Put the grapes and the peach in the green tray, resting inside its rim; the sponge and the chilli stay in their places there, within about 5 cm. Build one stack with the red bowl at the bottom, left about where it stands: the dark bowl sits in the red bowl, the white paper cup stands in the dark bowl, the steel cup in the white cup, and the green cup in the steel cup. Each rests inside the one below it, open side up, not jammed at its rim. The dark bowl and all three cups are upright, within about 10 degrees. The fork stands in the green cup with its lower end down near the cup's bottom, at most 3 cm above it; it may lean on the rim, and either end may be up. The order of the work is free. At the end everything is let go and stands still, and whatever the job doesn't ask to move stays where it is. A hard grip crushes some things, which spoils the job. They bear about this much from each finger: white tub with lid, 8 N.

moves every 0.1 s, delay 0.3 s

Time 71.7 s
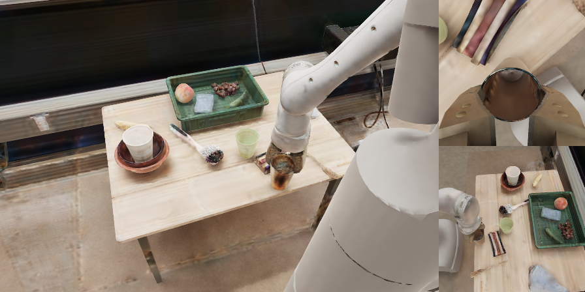C547 R548669388500600500591500458087e591523355

R500500500500500500489
R500494500
R500488500
R495473502
R491461503
R472454508
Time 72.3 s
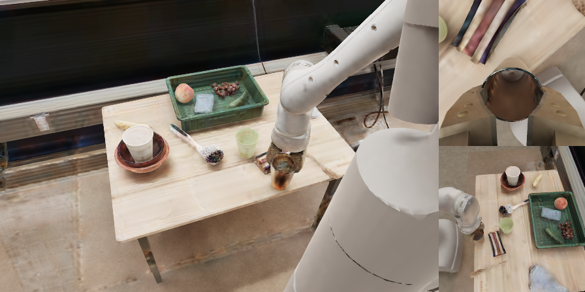C547 R548668387500600500591500458085e591522354

R457453511
R441461512
R435470513
R431479512
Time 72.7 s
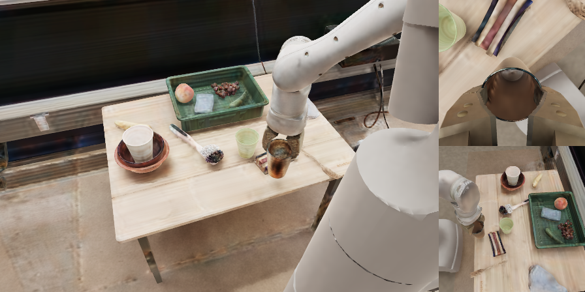C547 R541653389501600500590499457085e592519348

R430485512
R429489512
R428490513
R429491512
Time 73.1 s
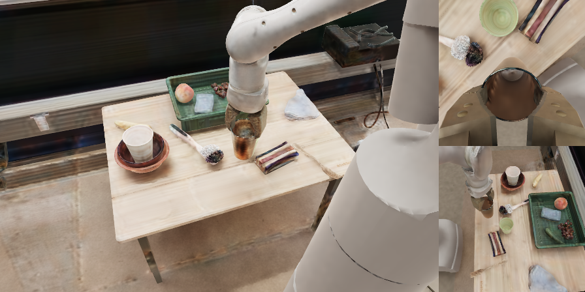C547 R515641395500600501590500457085e582520355

R429491511e452519531
R430492511e450521528
R430493511
R436495510
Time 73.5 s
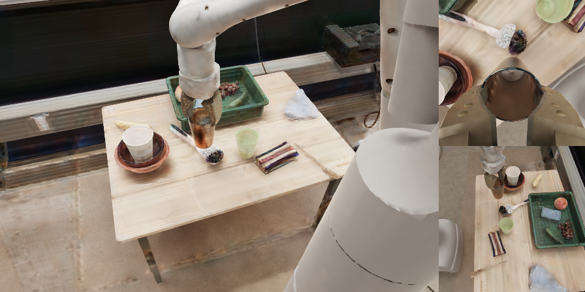C547 R487636401500600501590500457085e564525368

R441496508
R451498507
R457500506
R467503505
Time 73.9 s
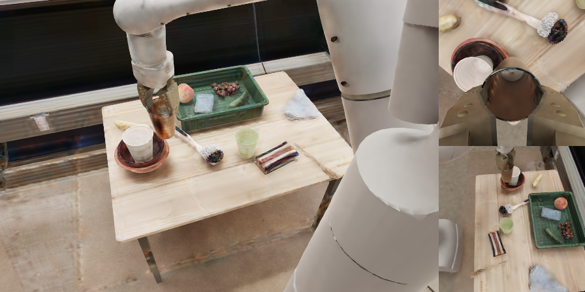C547 R460632406500600501590500457085e544533377

R474505504
R485506503
R492506501
R498504501
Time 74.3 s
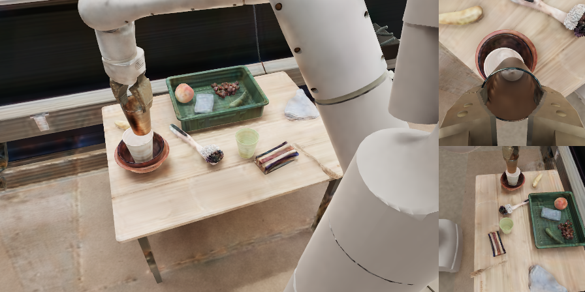C547 R445632409500600500591500457085e530538380

hold
hold
hold
R500503501
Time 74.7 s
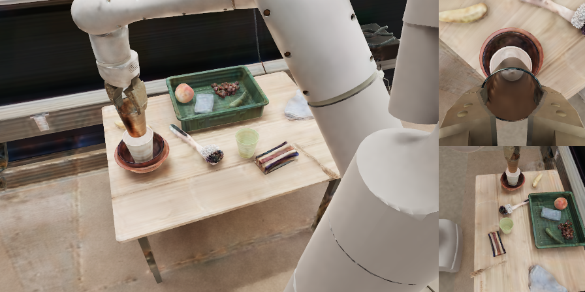C547 R442634409500600500591500458085e527541380

R500507501
R501517500
R502525500
R503530500
R503531500
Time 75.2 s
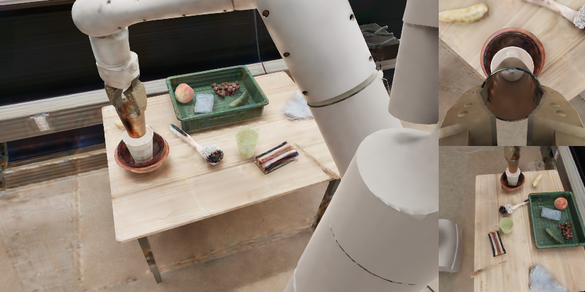C547 R441636410500600501591501458085e526541381

R503528500
R502525499
R502520500
R502516499
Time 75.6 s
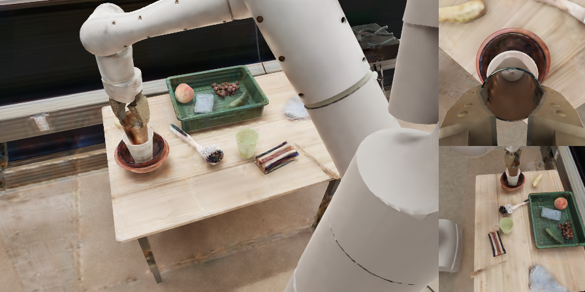C547 R441648410500600501591501458085e524545383

R502510500
R502507500
R502503500
R502502500
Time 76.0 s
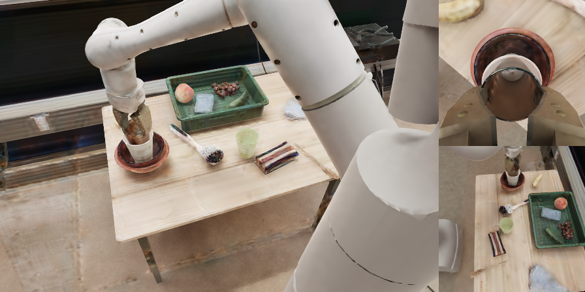C547 R441655410500600501591500458085e523547384

R501501500
hold
hold
hold
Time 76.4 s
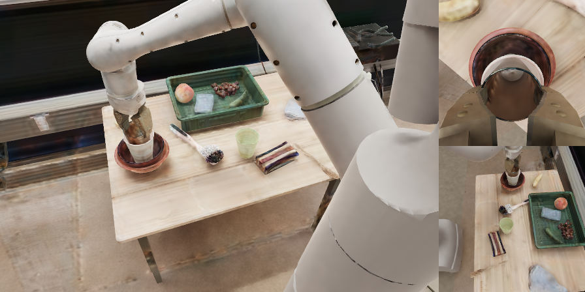C547 R442656410500600501591500458085e523548385

R501500500500500500521
R501500500500500500521
R500493500500500500514
R500487500
R507481501
R513478501
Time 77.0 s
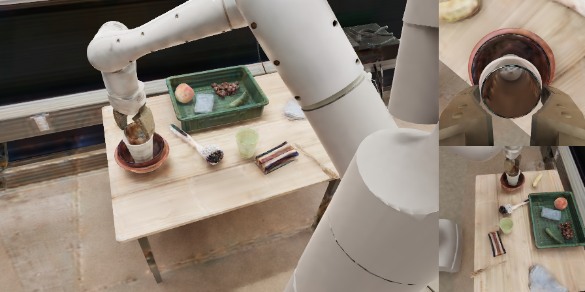C547 R442656410500600501591500458104e523548385

R534485505
R551493507
R565500510
R570503510
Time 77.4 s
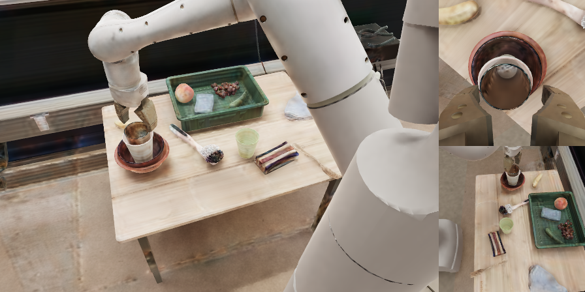C547 R446650410500600501591500458104e529544383

R573507511
R573508511
R573510511
R572511511
